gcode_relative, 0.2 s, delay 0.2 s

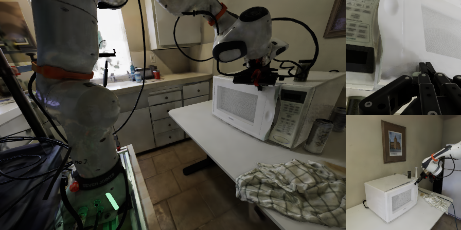R 712 3 292, 61 21 -76, -34 94 -2, 0. Camera 95 -384 468, 35 84 -41, 90 -42 -9

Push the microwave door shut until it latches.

G91 G1 X-2.6 Y0.7 Z-0.7 A-0.2 B0.0 C0.3 S0.1
